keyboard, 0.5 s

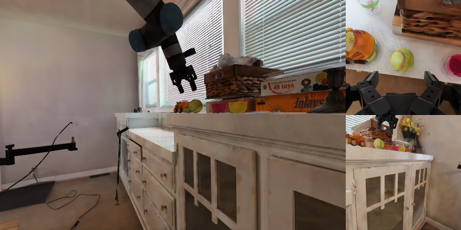R 68 -88 743, 35 91 23, 55 0 -84, 80. Camera 14, 0 3 100, 100 3 0

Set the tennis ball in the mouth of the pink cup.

> d26 f49 w18
